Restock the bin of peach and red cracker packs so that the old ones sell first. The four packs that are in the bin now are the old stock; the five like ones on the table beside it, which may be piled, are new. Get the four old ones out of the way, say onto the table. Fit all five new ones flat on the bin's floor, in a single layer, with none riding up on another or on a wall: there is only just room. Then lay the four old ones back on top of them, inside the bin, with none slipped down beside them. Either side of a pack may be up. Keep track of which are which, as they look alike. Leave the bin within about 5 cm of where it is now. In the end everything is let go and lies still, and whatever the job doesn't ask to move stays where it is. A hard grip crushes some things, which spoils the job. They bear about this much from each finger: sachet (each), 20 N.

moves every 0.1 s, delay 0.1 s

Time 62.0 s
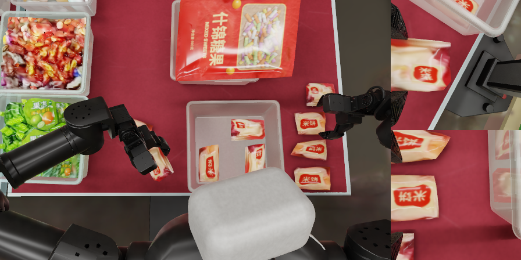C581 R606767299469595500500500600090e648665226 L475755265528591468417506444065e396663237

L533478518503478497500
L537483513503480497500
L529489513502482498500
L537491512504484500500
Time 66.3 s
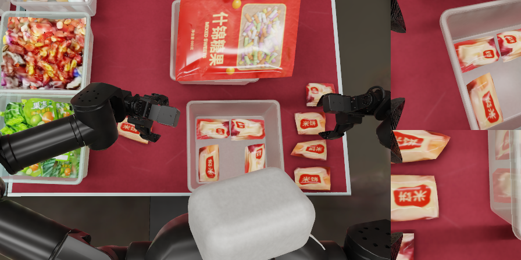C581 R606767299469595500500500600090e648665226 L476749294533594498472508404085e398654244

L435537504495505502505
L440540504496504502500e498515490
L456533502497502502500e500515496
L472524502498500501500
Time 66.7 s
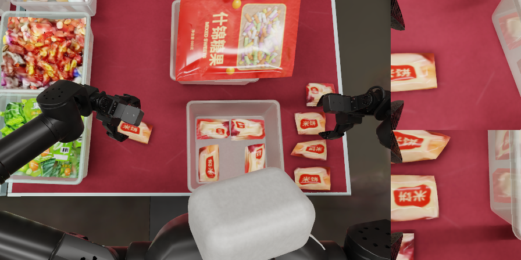C581 R606767299469595500500500600090e648665226 L452763295530595490463502407090e395657237

L488511502
L497504501
hold
hold
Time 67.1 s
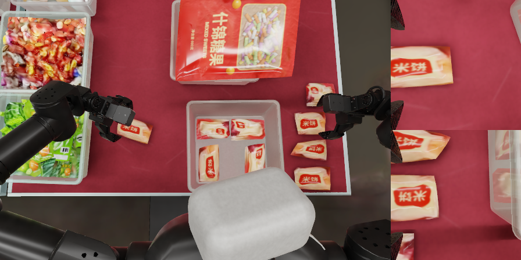C581 R606767299469595500500500600090e648665226 L447767295529595489463500407090e395659238

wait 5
L504511499500498500500
L509522497500497500500
L509531494499497500495
L507535495499496500495
L502528497499497501494
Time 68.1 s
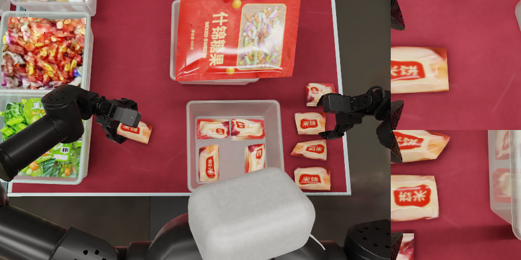C581 R606767299469595500500500600090e648665226 L450776296530595491467501405089e397662240

L500518497
L500508499500500500490
L500502499500500500490
L500499499500500500490
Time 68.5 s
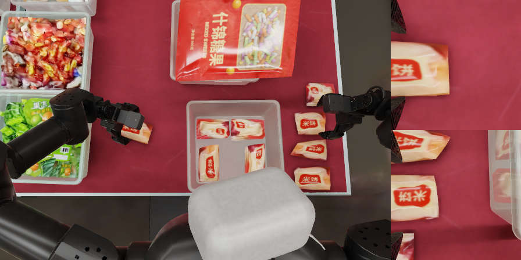C581 R606767299469595500500500600090e648665226 L450783295530595491469500405081e399665243

L500499500500500500490
L499498500500500500490
L499498500500500500490
L499498500500500500490
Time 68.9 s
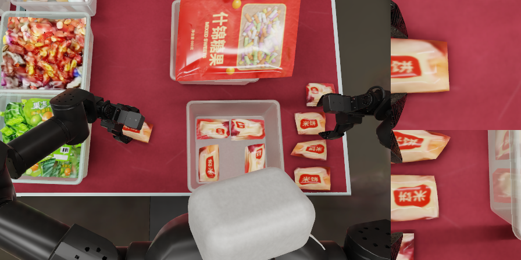C581 R606767299469595500500500600090e648665226 L450783295530595491469500405068e399665242

L500499500500500500490
L500499500500500500490
L499499500500500500490
L499499500500500500495
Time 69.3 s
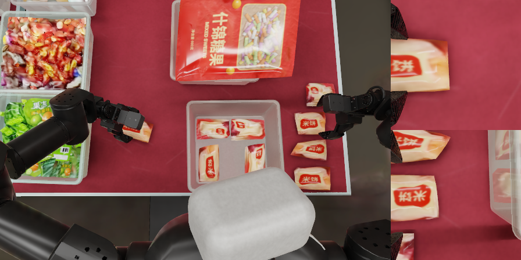C581 R606767299469595500500500600090e648665226 L450782295530595491469500405064e399665242

L500500500500500500495
L501500500500500500495
L501500500500500500505
L501487500500502500500
L502473499
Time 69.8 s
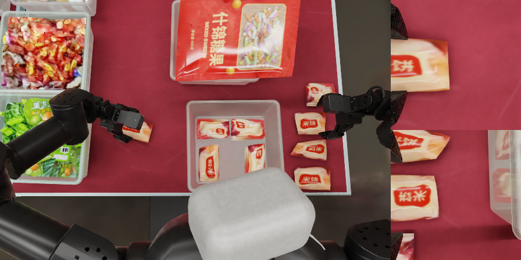C581 R606767299469595500500500600090e648665226 L450781294530595490468500405064e398664242

L513455497501509500500
L524444492501517499500
L538443490501522498500
L543447487501523499500
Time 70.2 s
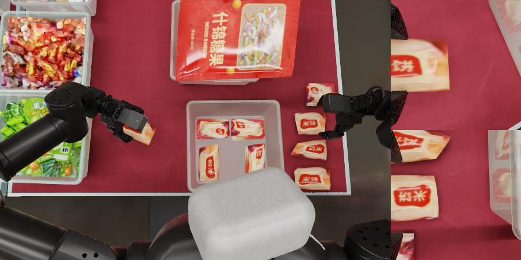C581 R606767299469595500500500600090e648665226 L457764291527595484452499412064e396659240

L553457482502526499500e510502516
L560465480502528499500e517509525
L566477476500528499500
L567485475500529499500
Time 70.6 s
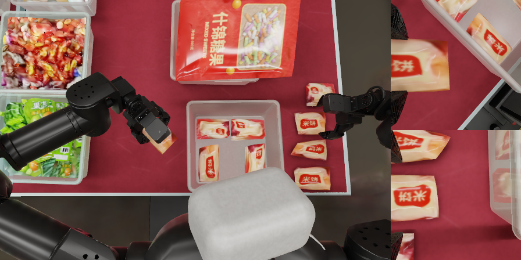C581 R606767299469595500500500600090e648665226 L477747284520595476424500435064e401659248

L567493474500529499500
L567497474501529500500
L567500473500527500500e560525537
L567501473500526500500e565527531
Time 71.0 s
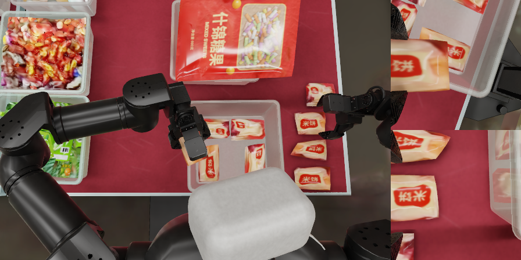C581 R606767299469595500500500600090e648665226 L504744275509595471404500471064e419663265

L565503474499522499500
L560504477500519499500
L541507484500513500500
L527509488499508500500
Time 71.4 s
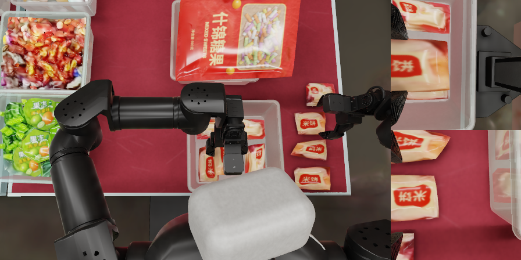C581 R606767299469595500500500600090e648665226 L529745266501595470400501501064e442670276

L512507495500503501500
L504503497
hold
hold
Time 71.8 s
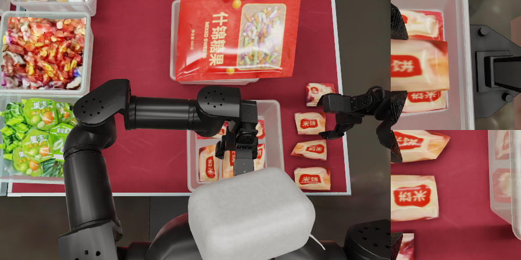C581 R606767299469595500500500600090e648665226 L534747264499595470400500506064e450672277

hold
L501514497
L502528494
L501550491499499500500
L501564491
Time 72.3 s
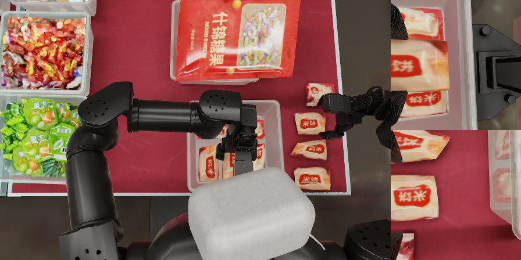C581 R606767299469595500500500600090e648665226 L535755263499596471400501506064e451675276

L498561492
L499550494e510530484
L499533498e506524486
L501520496
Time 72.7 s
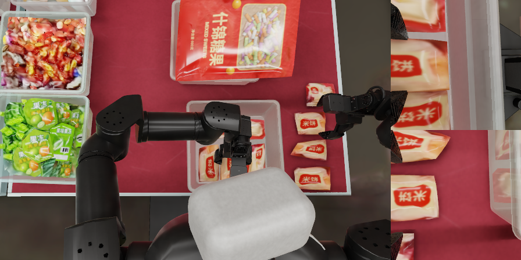C581 R606767299469595500500500600090e648665226 L534777262499595470400500506064e455685271

L502508500499499500514
L501502500500499500510
L500500500500500500507
hold
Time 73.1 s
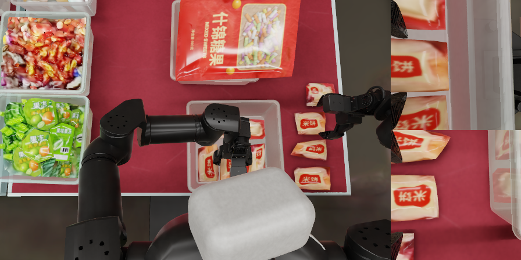C581 R606767299469595500500500600090e648665226 L535780261499595470400500505072e456688270

hold
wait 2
R500513500 L500487500
R499526501500499500500 L499474500500499500500
R498536498499498500500 L488458507499492499500
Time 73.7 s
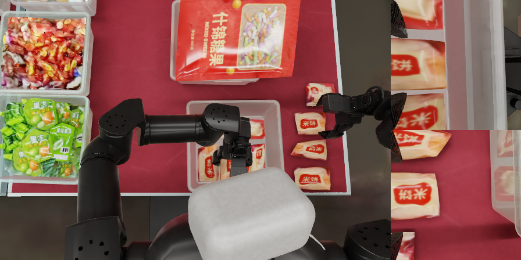C581 R606771300469595501499499600090e647667227 L534776261498595469400500504073e452686270

R499538499 L475449512497486499500
R500529498 L465446518497482499500e444487492
R500519498 L462447518496480499500e442486487
R500508500500499500495 L456453518495478498500
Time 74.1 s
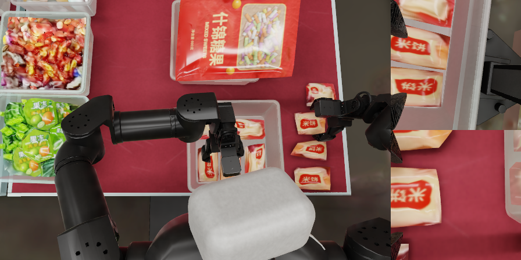C581 R606782300469595500498500600090e644673229 L523757265505593465401500484073e437681268

R500503499500499500495 L451458522496478498500
R500500499500500500495 L445466525497477498500
R500500499500500500490 L442472526497476498500
R500499499500500500490 L439481526497477498500
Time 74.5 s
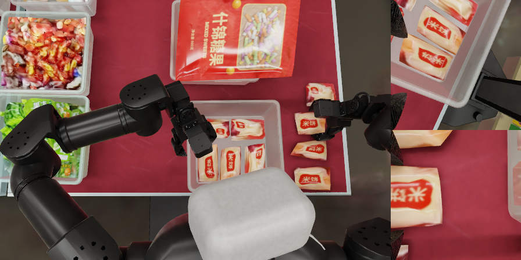C581 R606783300469595500497500600084e643674230 L503741272521590462412500453073e414673257

R500499500500500500490 L437488527497478497500
R500499500500500500490 L440495525497481498500e469487461
R500500500500500500490 L443499524498483499500e478490467
R500500500500500500490 L460500516498488498500
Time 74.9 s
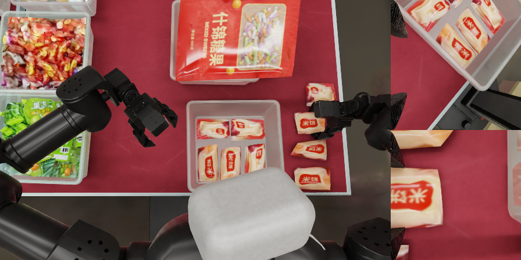C581 R606783300469595500497499600076e644674229 L477737282536587466430501428073e398665241

R499500500500500500490 L470501513499492499500
R499500499500500500495 L486501506500497500500
R500500499500500500495 L495500503
R500500500500500500495
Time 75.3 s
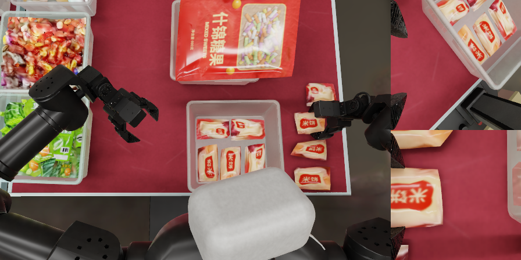C581 R606783300469595500497499600075e644674229 L469737285539586468435501424073e396663237

R500500500499500500505
R500486499499498500500
R500472500500497500500
R495450501501489500500
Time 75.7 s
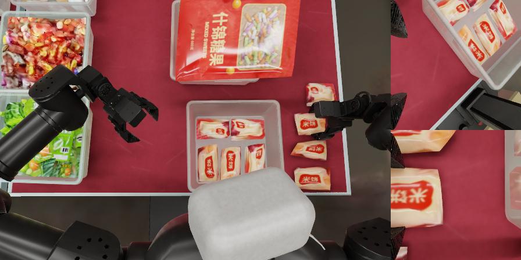C581 R606780299469595498496501600075e644672229 L469737285539587468435501424073e396663237

R489436498501480500500
R475435495502475500500
R464442489502473500500
R448456482501469501500
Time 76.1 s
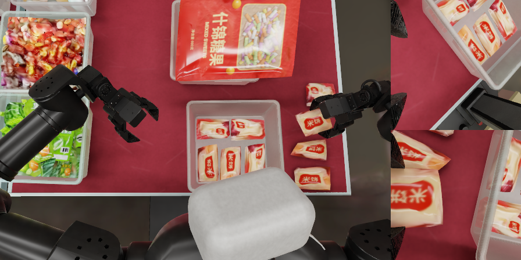C581 R596754294472595487462501593075e647665229 L469737285538587468435501424073e396663237

R442468479501468500500
R435482476501467501500e485526521
R433491474501466501500e478533526
R432497472500467501500
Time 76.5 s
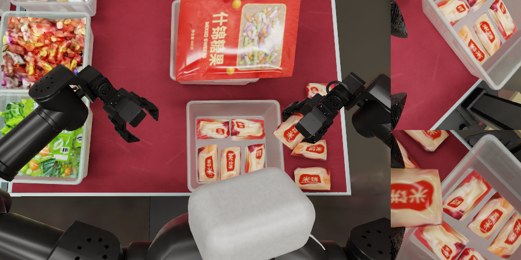C581 R575745285479595477428501569075e643670235 L469737285538587468435501424073e396663237

R432498472500467501500
R432500473501469501500
R433501473501470501500
R438503474500474500500e453514540
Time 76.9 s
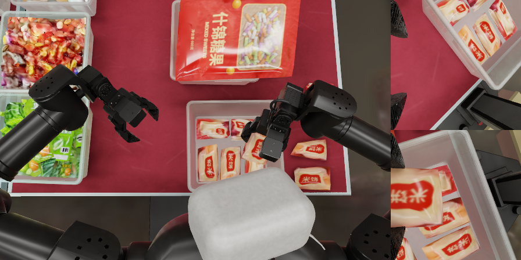C581 R548745272491595471405500530075e628682249 L469737285538587468435501424073e396663237

R442505477500478500500e453507538
R459505484501485499500
R472505488500490499500
R488503496500495499500e488495511
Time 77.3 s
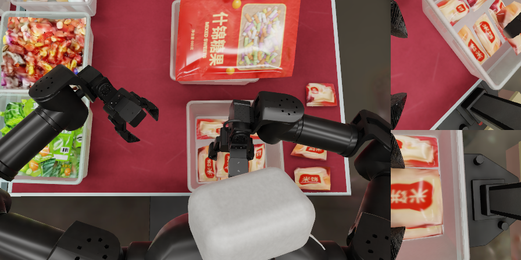C581 R527747262499595469400500502075e611687261 L469737285538587468435501424073e396663237

R497501500e498492507
R502500503
hold
hold
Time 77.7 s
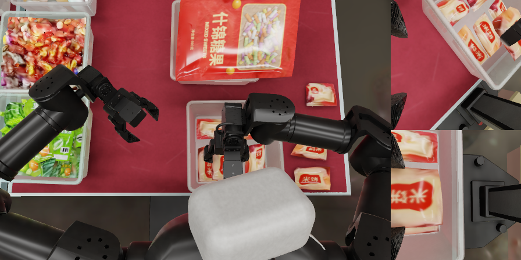C581 R526748262500595469400500499075e608687263 L469737285538587468435501424073e396663237

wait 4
R498511497
R496522494
R495539490
R495551490e493506499
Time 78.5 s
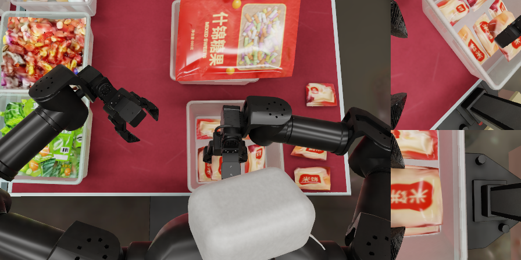C581 R525754261500595470400500500075e607688262 L469737285538587468435501424073e396663237

R498548492e493503501
R502538497
R501525499
R500517498
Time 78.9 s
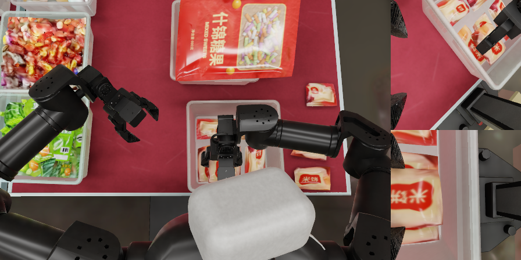C581 R524771259500595469400500500075e605690262 L469737285538587468435501424073e396663237

R499507499500500501514
R499501498500500501514
R500500499500500500511e500496503
R499500499500500500505e499496504
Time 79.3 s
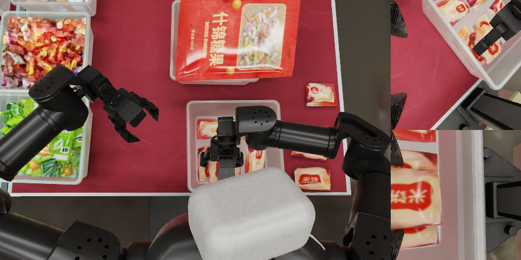C581 R524774259500595469400500501085e604691261 L469737285538587468435501424073e396663237

hold
R498499499
hold
hold
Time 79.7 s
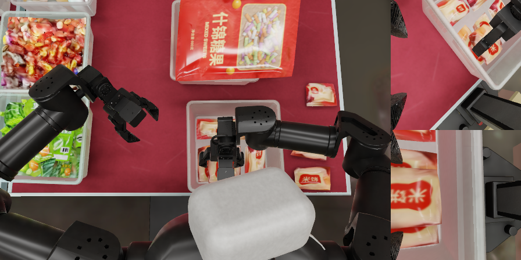C581 R524774259500595469400500501088e604690262 L469737285538587468435501424073e396663237

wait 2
R501485500
R502471501500502500500
R514455512501509500500
R526445520501515500500
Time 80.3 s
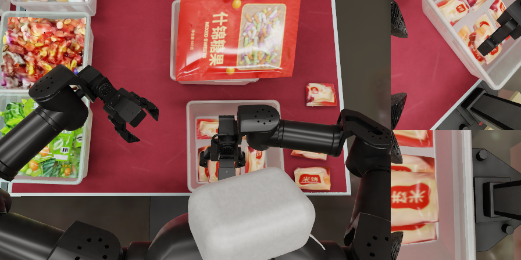C581 R525766259499595469400500503088e608687262 L469737285538587468435501424073e396663237

R538446530501519501500
R543451533501521501500
R552461537501524500500e546464478
R555469539501524500500e542465474
